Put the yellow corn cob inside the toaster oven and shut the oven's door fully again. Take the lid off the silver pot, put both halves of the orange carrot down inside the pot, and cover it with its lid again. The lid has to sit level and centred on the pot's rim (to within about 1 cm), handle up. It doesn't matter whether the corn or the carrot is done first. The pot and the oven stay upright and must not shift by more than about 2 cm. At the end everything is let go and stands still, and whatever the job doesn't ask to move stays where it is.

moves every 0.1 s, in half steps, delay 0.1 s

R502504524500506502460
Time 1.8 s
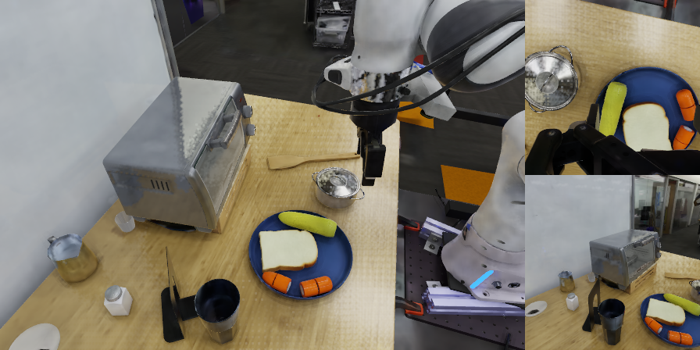C542 R551602365512599501487502401088e660511346

R502508550500514502460
R503518577502522504460
R501526597503528506466
R499532596503530506475
R500540594503534508484
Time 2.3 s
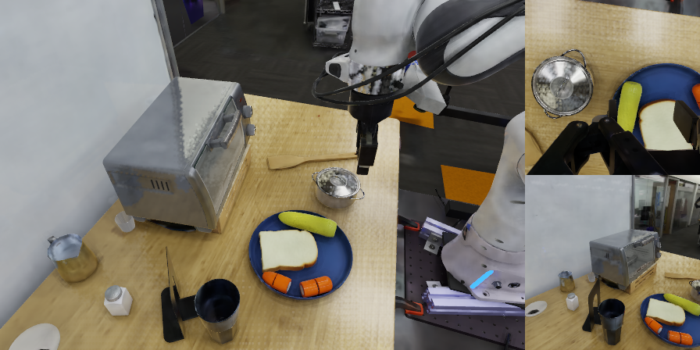C542 R552604374510599499477501403053e659511346

R500544592505536508493
R500544586505534507500
R503550583505534507500
R501556582505536507500
R501556578505534507500
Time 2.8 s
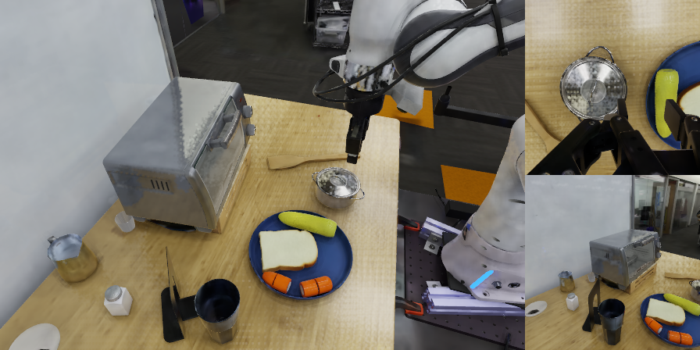C542 R553612389506600498458501409041e654509345

R502562572505532507500
R502560562506528505500
R503556554506526505500
R502548546504522504500
R501536538504518504500
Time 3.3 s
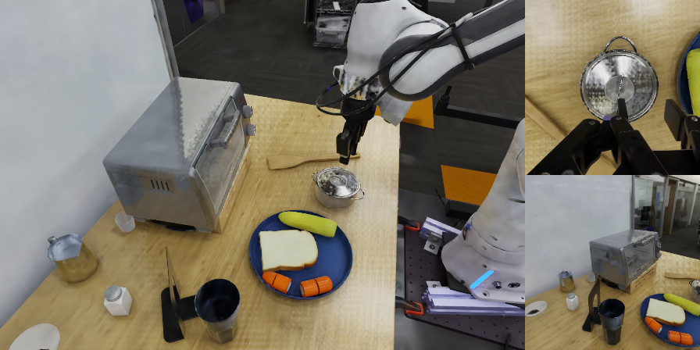C542 R554622400502600498443500418041e648507347

R499532530504514502500
R500526524504512502500
R498524518504510502500
R500524518504510502500
R500522518504510502500
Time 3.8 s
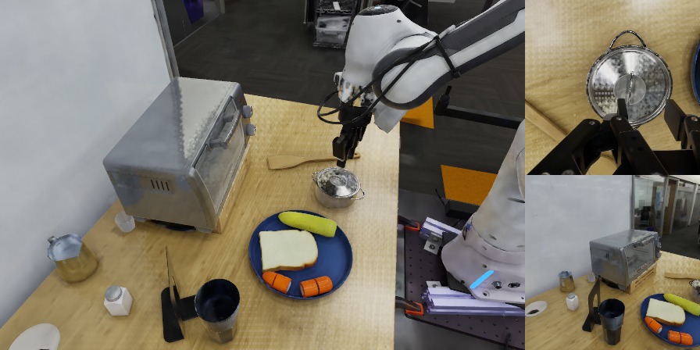C542 R554628403502600498437500422041e643506349

R500522518504508502500
R501520516504508502500
R501514514504506502500
R501510514504506502500
R499504512504504502500
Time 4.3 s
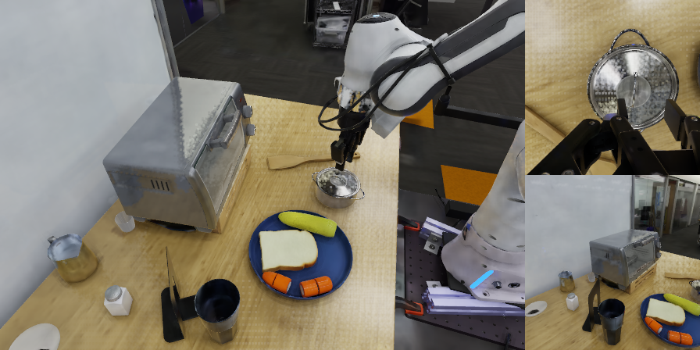C542 R554631404501600499435500424041e641506350

R499502512504504502500
R499502512
R501502512
R501502510
R501502506
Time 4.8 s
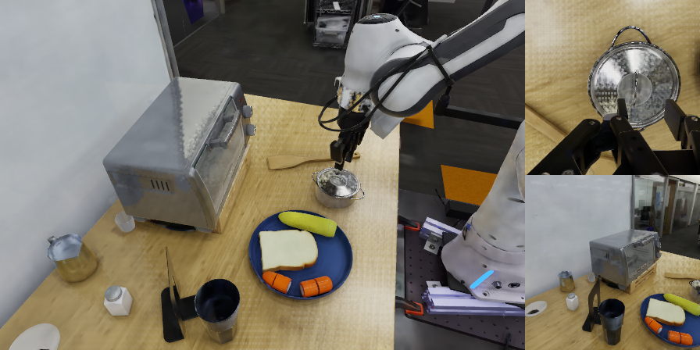C542 R554631405500600499434500425041e641506350

R502502504
hold
hold
hold
hold
R498522500500500500482
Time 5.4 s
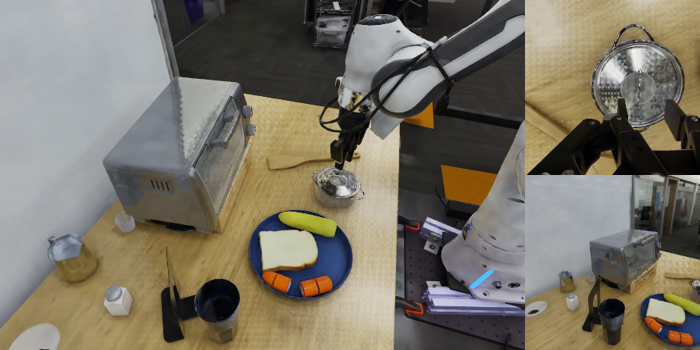C542 R554632405500600500433500425041e640506350

R498540500500500500482
R498552500500500500486
R500544500498500500495
R498538500
R496532500
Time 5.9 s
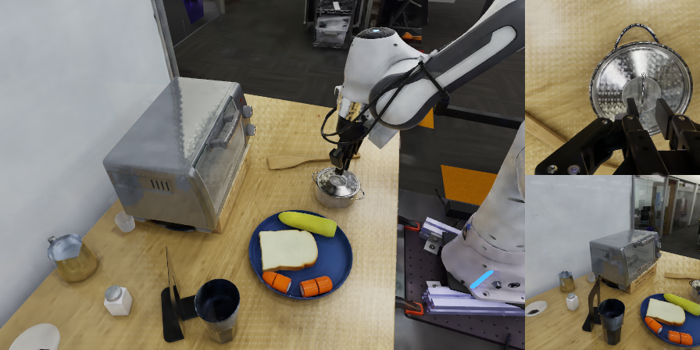C542 R554638406500600501433500426024e636505352

R496528498
R496526496
R496522496
R494520495
R495520493
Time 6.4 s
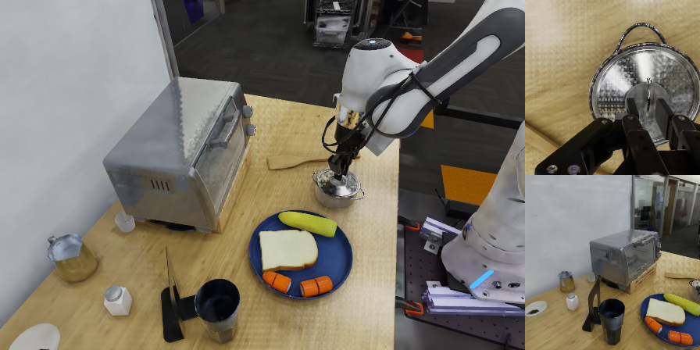C542 R554643406500600501433501426024e632505355

R495518493
R495512493
R495508493
R495502493
R495500493
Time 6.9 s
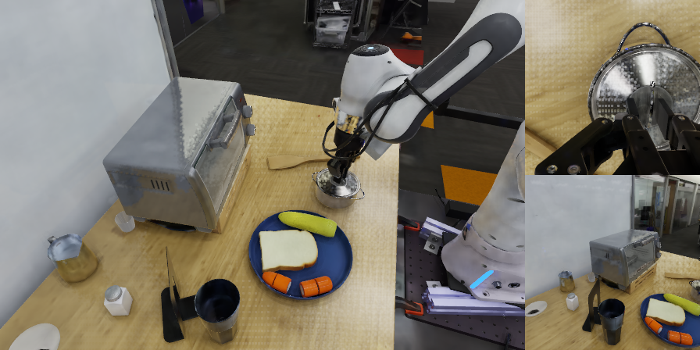C542 R554646406500600501433501426024e629505356

R495500493
R495500493
R495500493
R495500493
R497500494
R498500496
R498500498
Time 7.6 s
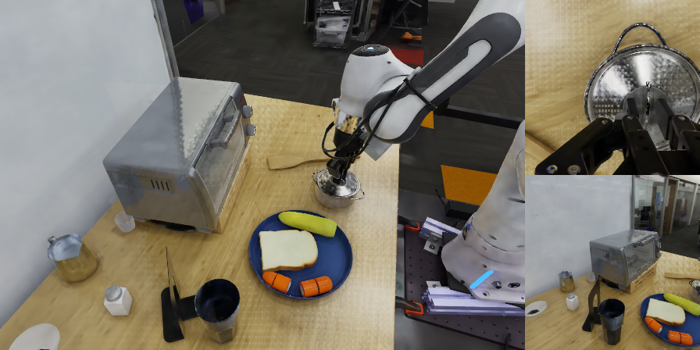C542 R554646406500600500433500426024e629505356

R500500500
hold
hold
R500500500500500500476
R500500500500500500476
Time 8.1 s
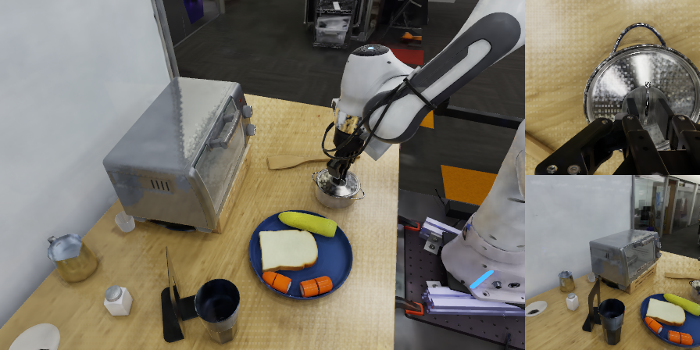C542 R554646405500600500433500425023e629505357

R500500500500500500479
R500500500500500500488
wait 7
R500484500
R498468502
R481452512
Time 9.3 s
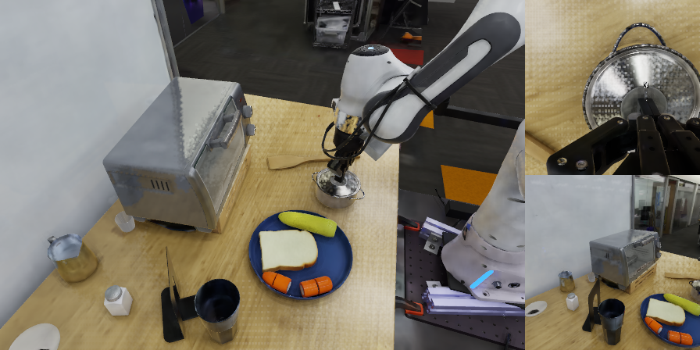C542 R554646405500600500433500425003e629505356

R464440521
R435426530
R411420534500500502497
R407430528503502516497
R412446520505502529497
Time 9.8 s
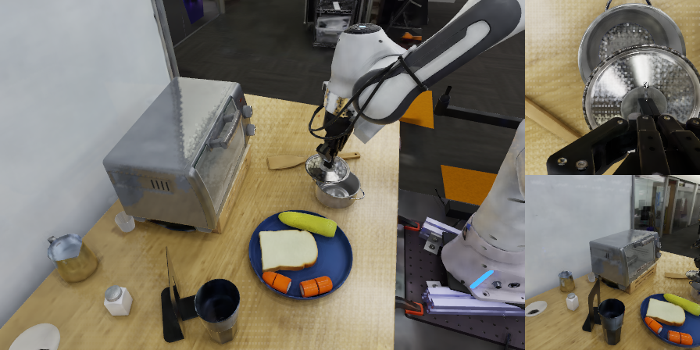C542 R544635410495600501433498425001e630505356

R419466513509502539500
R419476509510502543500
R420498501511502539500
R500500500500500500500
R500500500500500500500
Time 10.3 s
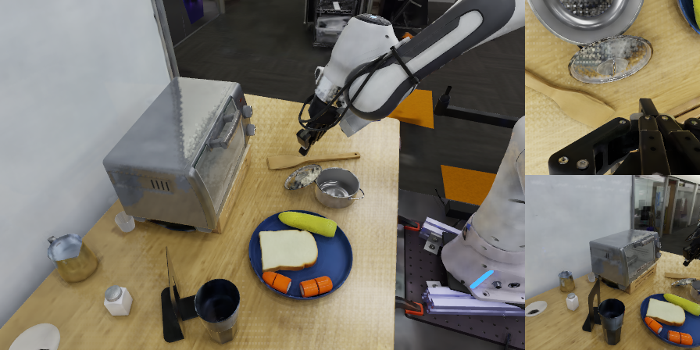C542 R528629413472596506434486426000e629505357

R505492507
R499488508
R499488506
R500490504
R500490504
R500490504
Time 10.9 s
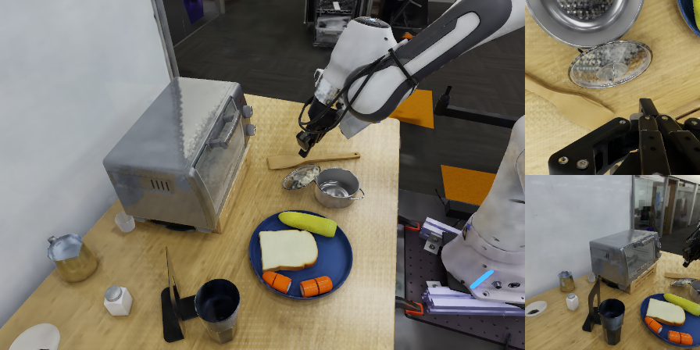C542 R528630412473596506434486426000e629505357

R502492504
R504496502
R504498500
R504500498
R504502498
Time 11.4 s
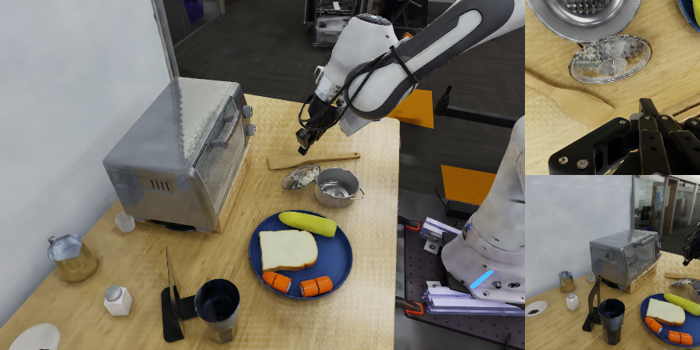C542 R527628413472596507434485426000e629505357

R504502496
R502502496
R502502496
R502502496
hold
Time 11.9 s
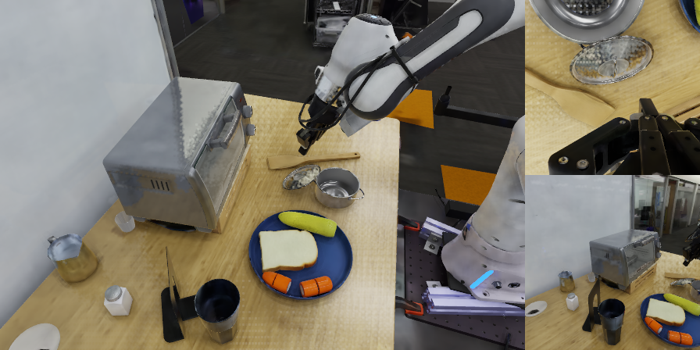C542 R528628413472596507434486426000e629505357

hold
hold
hold
hold
hold
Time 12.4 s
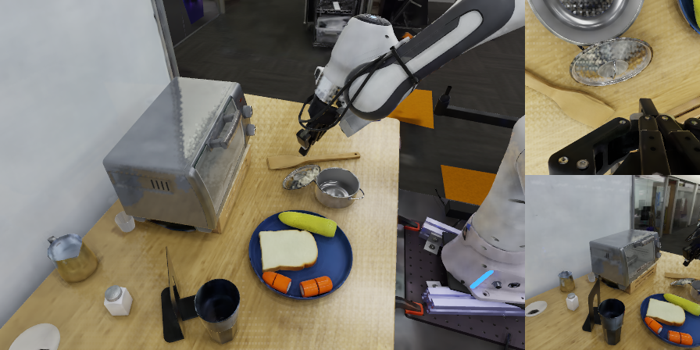C542 R528629413473596506434486426000e630505357

R497482486498494500540
R495464469496488498540
R489452447494478497540
R482444428492472497535
R481444416492466497527
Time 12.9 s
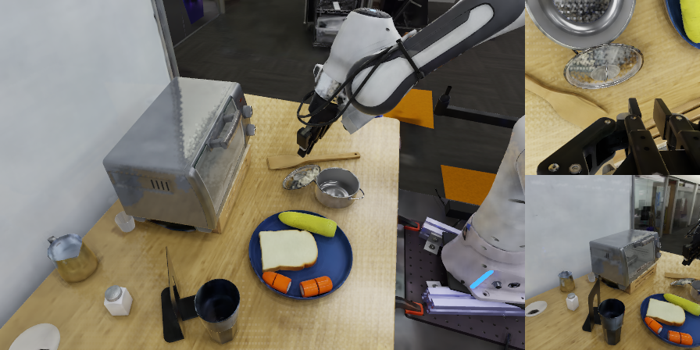C542 R528625408474597503437486423025e633505355

R484460434494472499518
R484470430492470499510
R485478422490468497500
R484480410488464497500
R481484400486462497500
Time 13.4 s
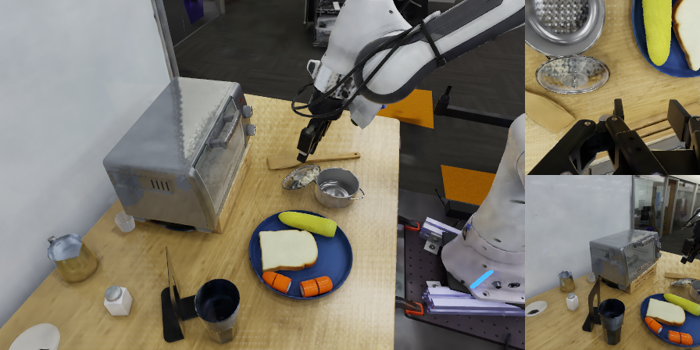C542 R527618395478597496450485414047e639505353

R481490394486460497500
R483494400486462499500
R485504400484460499500
R489510401484460499500
R488514407484462499500
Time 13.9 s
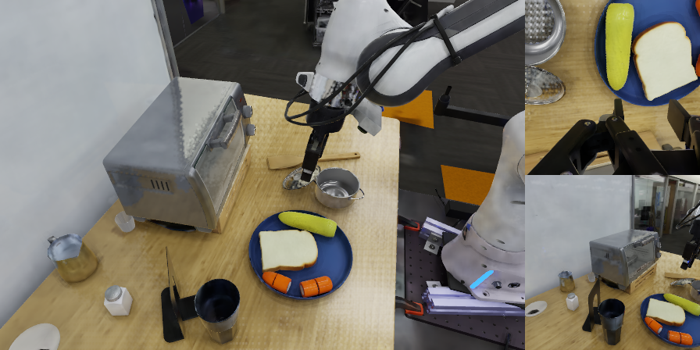C542 R527618378485598486470482406047e641506354

R490522407484462497500
R490532405484460497500
R490536411484462497500
R492546411484462497500
R492552411484462495500
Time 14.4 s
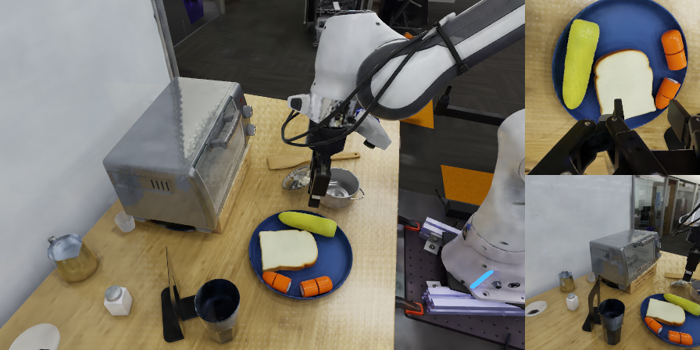C542 R528621362492597477490476403047e638505356

R494556413484462495500
R495562415484462495500
R495564421486466497500
R492560431488470497500
R487552443488476499500
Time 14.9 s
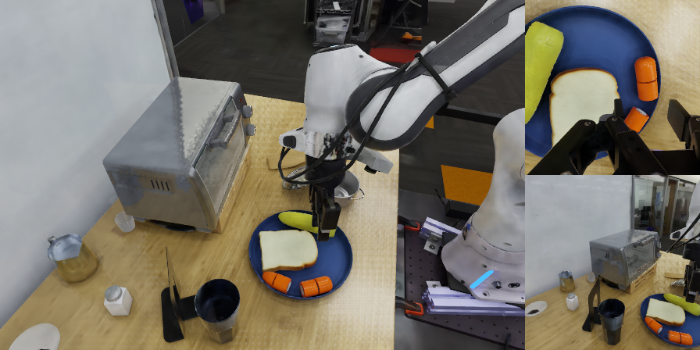C542 R531631348503595470510469405047e630505356

R482540458490482501500
R479536468492486503500
R478532472494488503500
R478532474493490505500
R476530476495490506500
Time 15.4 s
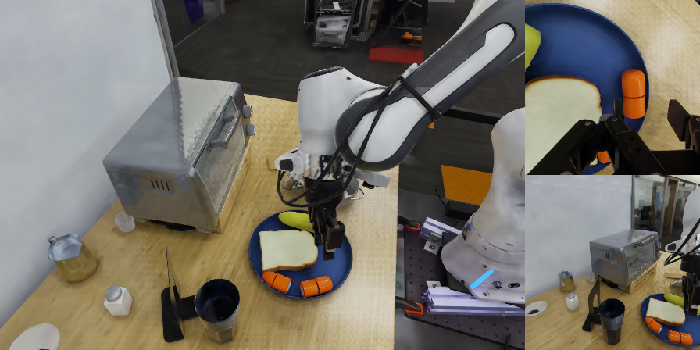C542 R533637342509594467518465408047e623505356

R476528478495492506500
R476528480495492506500
R476528480495494506500
R476528482495494506500
R475522484495496506500
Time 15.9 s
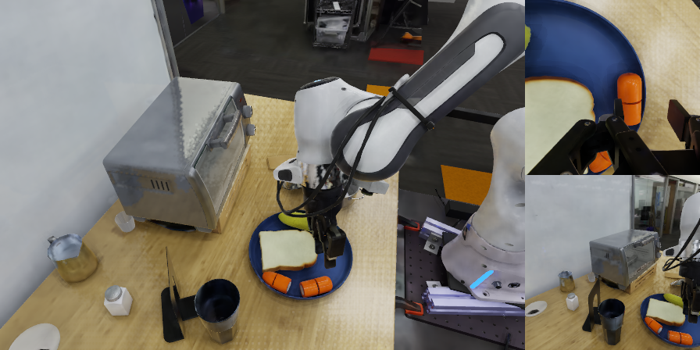C542 R534640339512593466522464409047e620505356

R475518488497496506500
R475514490497498508500
R475512490497498508500
R475512490497498508500
R475512490497498508500
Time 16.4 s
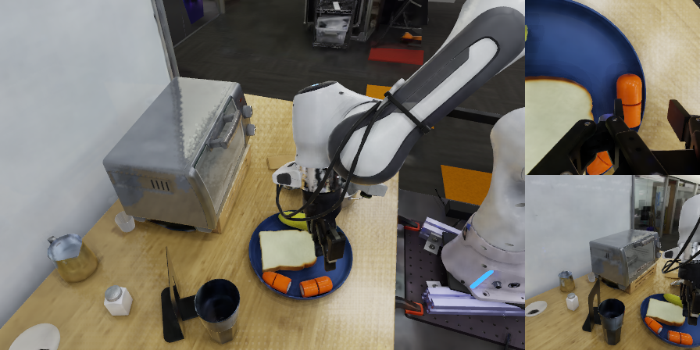C542 R533641339512593465523463410047e618505355

R481512492
R486510497
R492506501
R496500504
R500498504
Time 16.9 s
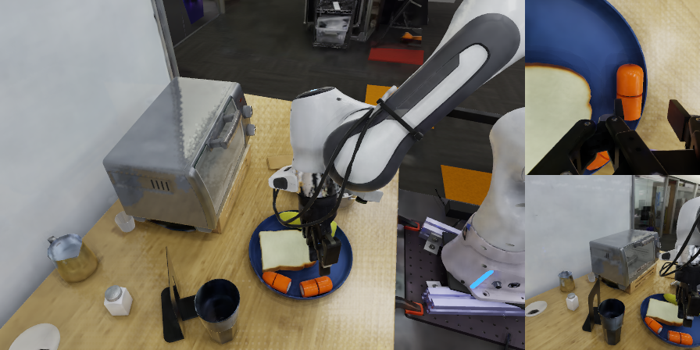C542 R531643337510593465525463410047e616506355

R502496502
R502496500
R502496498
R504496498
R504496498
R504496500
R504496500
R504496500
R504496500
R504498498
R504498498
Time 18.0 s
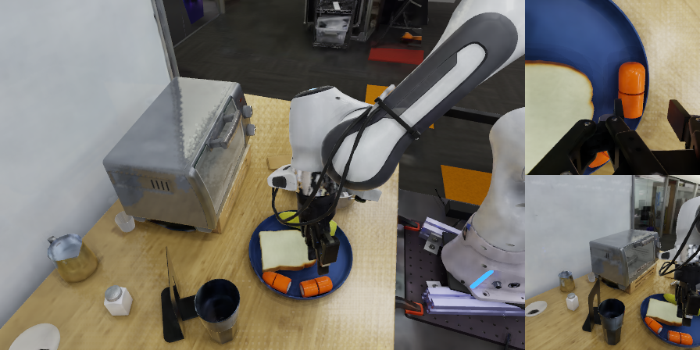C542 R530643338509593465525463410047e616506355

R504500498
R506500499
R506500499
R504500500
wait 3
R503518494
R505538488498502498500
R505552486
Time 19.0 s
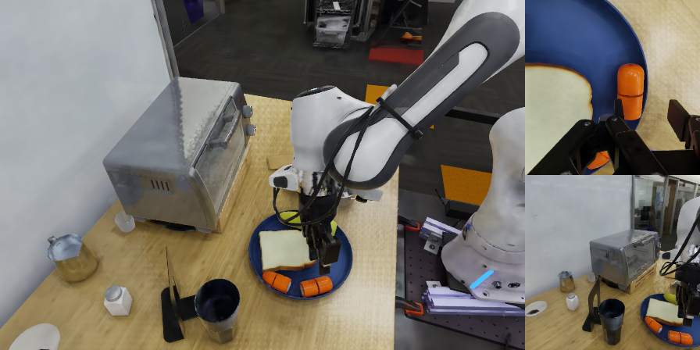C542 R531643337510593464525463411047e616506355

R501562488
R495564493
R490556495504498500500
R488548497
R486542497
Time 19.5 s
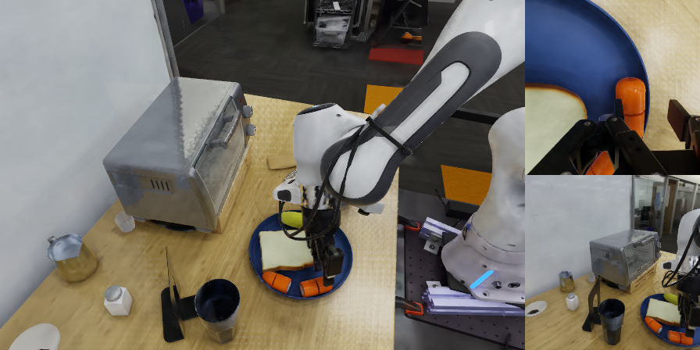C542 R534650335511592462523461411047e611507354

R482538496
R482536496
R482536496
R482536496
R482530498
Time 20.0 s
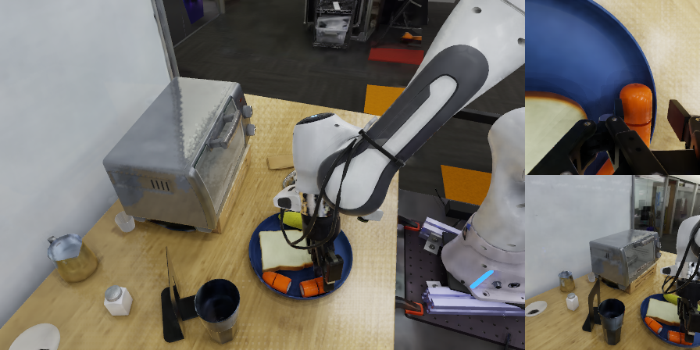C542 R534654334512592463522461411047e607508354

R482524498
R482520498
R480516498504498504500
R480516498504498504500
R480516500
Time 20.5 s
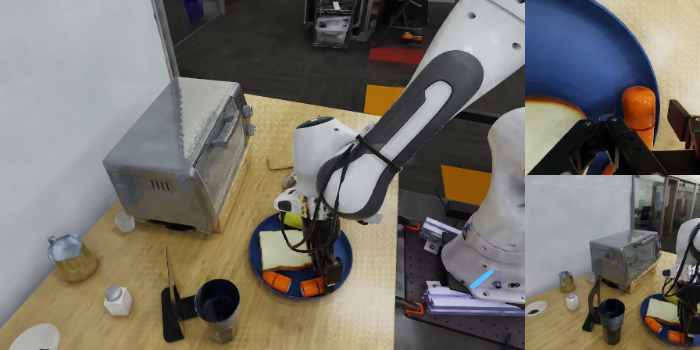C542 R534656334512592463522461411047e606508353

R484514499
R488512501
R494508501
R498502502
hold
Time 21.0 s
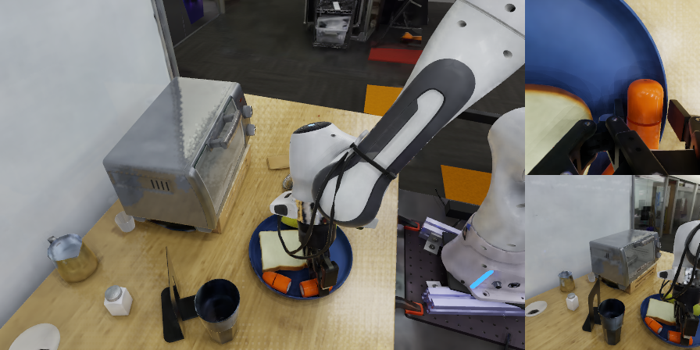C542 R532658334511593464524463410047e603509353

R500496502
R502496502
R502496502
R502496502
R502496502
R502496502
R502496502
R502496500
R502496500
R504496498
R504498498
R504498498
R506500499
